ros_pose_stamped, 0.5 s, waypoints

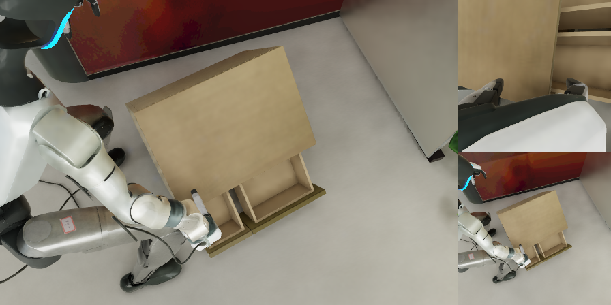R 154 -241 279, 63 68 -37, -7 -42 -91, 95, tips -14 76 181, -10 189 173, -18 119 111, -38 113 100, -60 114 95. L 304 278 539, -16 -22 -96, 97 17 -20, 99, tips -3 71 183, -7 188 180, 3 113 110, 24 115 104, 44 119 101. Camera -76 -529 1346, 34 28 -90, 61 -79 -1
right_pose: {position: {x: 0.1542, y: -0.2409, z: 0.2789}, orientation: {x: -0.799, y: 0.211, z: -0.264, w: 0.497}}
right_gripper: {position: 0.0950}
right_thumb: {thumb_x: -0.0138, thumb_y: 0.0761, thumb_z: 0.1814}
right_index: {index_x: -0.0101, index_y: 0.1886, index_z: 0.1734}
right_middle: {middle_x: -0.0179, middle_y: 0.1187, middle_z: 0.1108}
right_ring: {ring_x: -0.0375, ring_y: 0.1125, ring_z: 0.0998}
right_little: {little_x: -0.0597, little_y: 0.1136, little_z: 0.0948}
left_pose: {position: {x: 0.3038, y: 0.2781, z: 0.5387}, orientation: {x: 0.629, y: 0.765, z: -0.137, w: 0.011}}
left_gripper: {position: 0.0990}
left_thumb: {thumb_x: -0.0031, thumb_y: 0.0709, thumb_z: 0.1825}
left_index: {index_x: -0.0072, index_y: 0.1875, index_z: 0.1798}
left_middle: {middle_x: 0.0034, middle_y: 0.1130, middle_z: 0.1102}
left_ring: {ring_x: 0.0239, ring_y: 0.1154, ring_z: 0.1040}
left_little: {little_x: 0.0442, little_y: 0.1195, little_z: 0.1011}

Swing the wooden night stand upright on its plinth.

right_pose: {position: {x: 0.1685, y: -0.2327, z: 0.2860}, orientation: {x: -0.784, y: 0.211, z: -0.277, w: 0.514}}
left_pose: {position: {x: 0.3094, y: 0.2776, z: 0.5450}, orientation: {x: 0.631, y: 0.764, z: -0.129, w: 0.016}}
